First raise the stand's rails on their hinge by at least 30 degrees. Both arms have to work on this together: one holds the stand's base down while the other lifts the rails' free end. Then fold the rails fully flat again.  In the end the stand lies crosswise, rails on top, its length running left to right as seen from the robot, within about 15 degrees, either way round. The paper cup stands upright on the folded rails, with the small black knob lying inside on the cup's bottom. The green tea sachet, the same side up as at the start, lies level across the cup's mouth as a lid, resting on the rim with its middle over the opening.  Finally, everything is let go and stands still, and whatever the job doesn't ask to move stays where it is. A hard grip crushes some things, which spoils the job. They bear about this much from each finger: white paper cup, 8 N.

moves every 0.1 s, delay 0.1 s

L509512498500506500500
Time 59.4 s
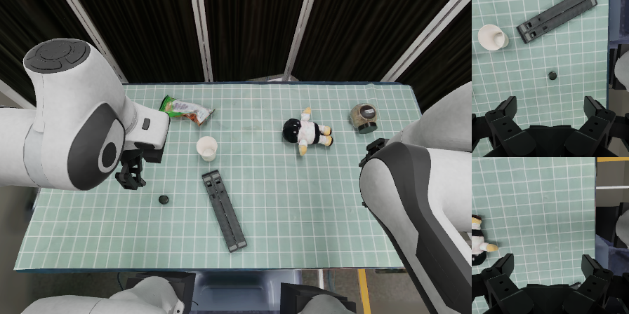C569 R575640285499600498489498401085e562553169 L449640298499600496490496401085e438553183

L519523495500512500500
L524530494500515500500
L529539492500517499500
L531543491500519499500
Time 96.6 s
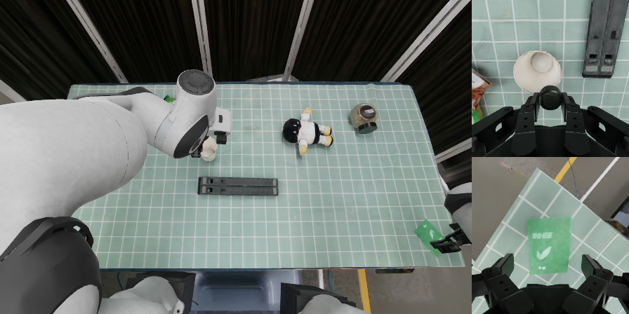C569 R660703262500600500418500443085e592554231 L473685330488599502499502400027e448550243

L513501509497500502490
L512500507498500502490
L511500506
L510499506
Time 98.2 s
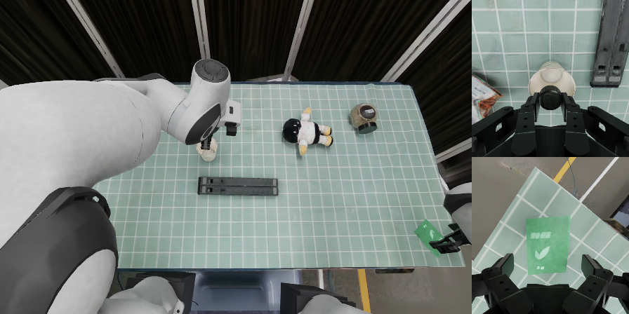C569 R660703262500600500418500443085e592554231 L478685335486599500499499400027e449552249

hold
R501514499 L502504499
R502528499 L503507498
R503532499 L503511498
R504534499 L503515499
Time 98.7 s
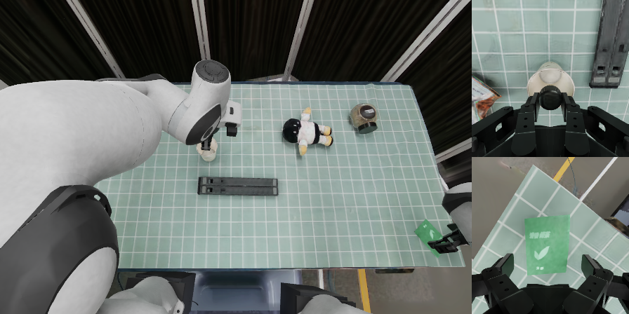C569 R659706262500600501417501444085e593555232 L478687334486599499500499400027e449552250

R505528498 L502516500
R507521500 L502516502
R509514502 L502513503
R510510503 L501510504
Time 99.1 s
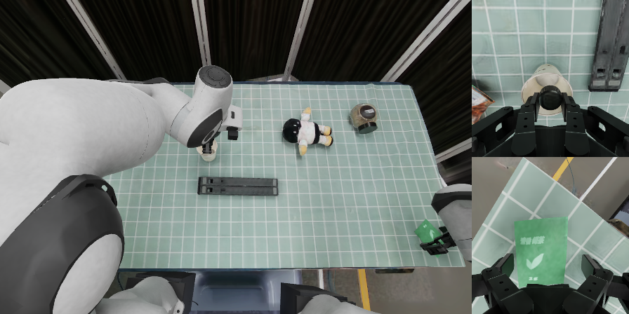C569 R658712261500600499417500444085e596558236 L478691333485599497500497400027e449553253

R509508503 L501506504
R509508503 L500504505
R508508503 L500502505503501499514
R508508503 L500502505
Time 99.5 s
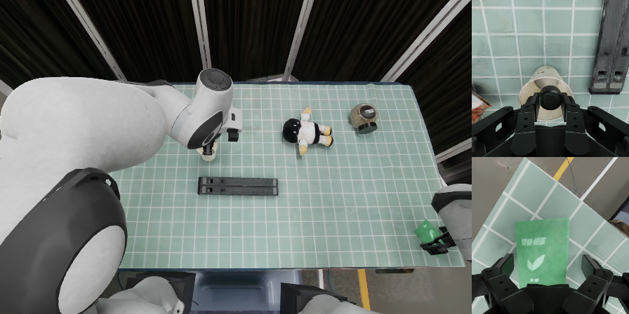C569 R659712261500600500417500444085e597559237 L478692333485599497500497400027e449554254

R507508502 L500491505
R505506501 L500482504502500499496
R503504501 L497478503502500492490
L494475500501500484490
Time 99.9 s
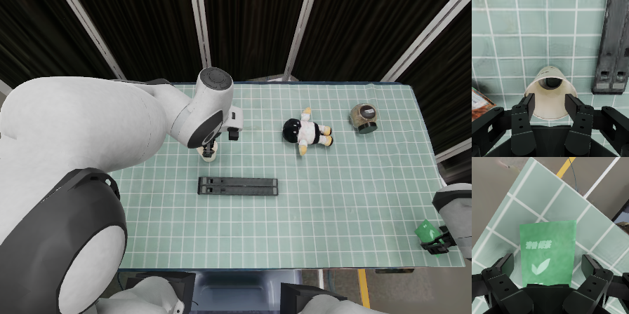C569 R660714261500600499417500444085e599560238 L479691335487599499500499400033e449554253

L487479498501501478540
R499498500 L478484496502501476540
R499497500 L474490494502501475540
R499498500 L475494492503501475540
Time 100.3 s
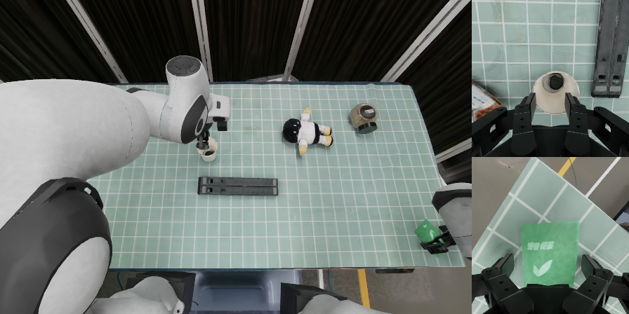C569 R661714262500600499418500443085e599560238 L476686336511599497501497400046e446552250

R499498500 L477496493503501476539
R499498500 L479497494504501476531
R499498500 L481499494504502476522
R499498500 L483501493503502475514
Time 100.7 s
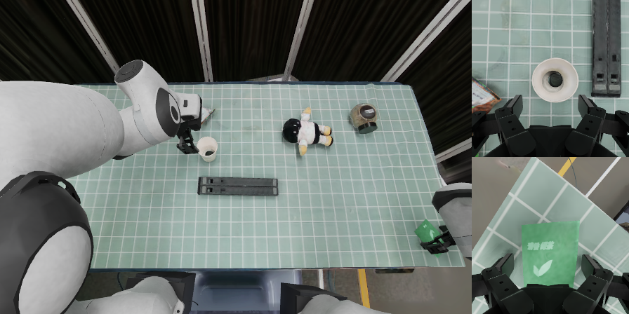C569 R661714262500600499418500443085e599560238 L469686336536593498501498400079e442552249

R499498500 L486506494502502475506
R499498500 L488511496502501474500
R499498499 L492515500502501474500
R499498499 L495517503502501473500
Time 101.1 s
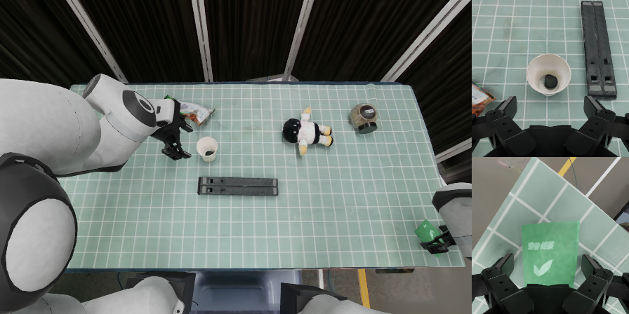C569 R661714262500600500418500443085e599560238 L466688333558582498499498400085e436553253

R498499499 L497517506502500474500
R498499499 L499515507503500477500
R498500498 L500513508503500480500
R498500498 L501508508503499486500
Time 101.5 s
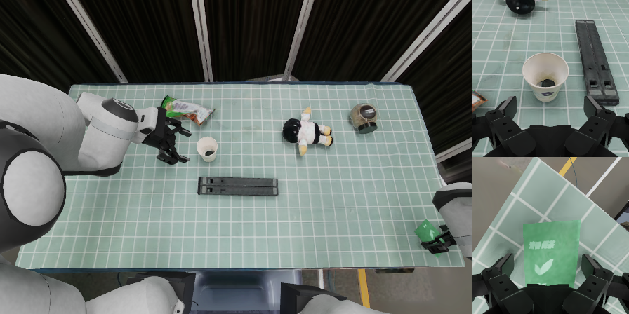C569 R661714262500600500418500443085e599560238 L465694332574567497498497400085e429559261

R498500498 L501505508503499487500
L501504507503499487500
L500504507504499486500
L498506506504499485500
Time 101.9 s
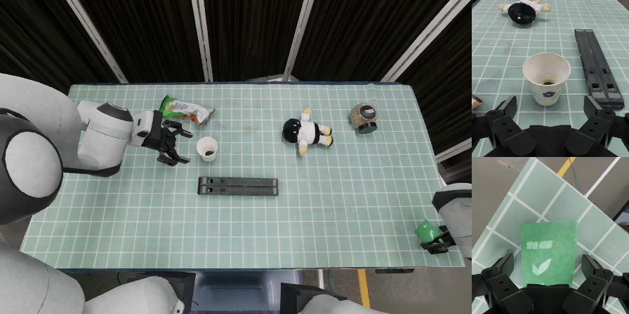C569 R660714262500600500417500443085e599560238 L466696333581558496498496400085e425563266

L498505506504498488500
L498502506503498492500
L499499506503498495500
L499496506504499497500
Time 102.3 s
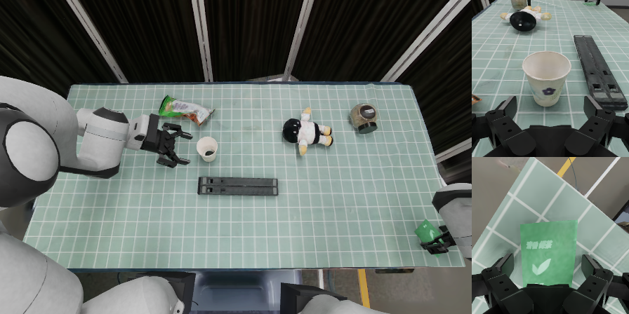C569 R660714262500600500417500444085e599560238 L465699333585552496498496400085e421567269

L499495506504499497500
L499495505504499497500
L499496503503499498500
L498498502
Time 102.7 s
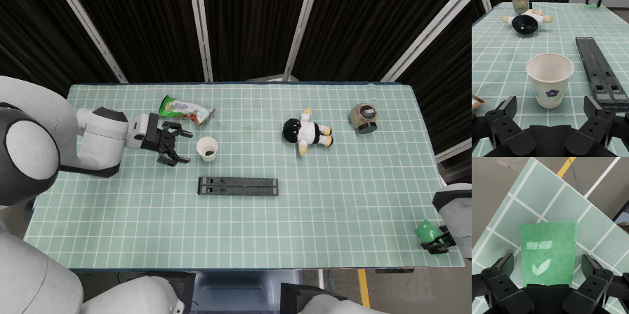C569 R660714262500600500417500444085e599560238 L465698334586550498498499400085e421567269

L498499500
hold
hold
hold
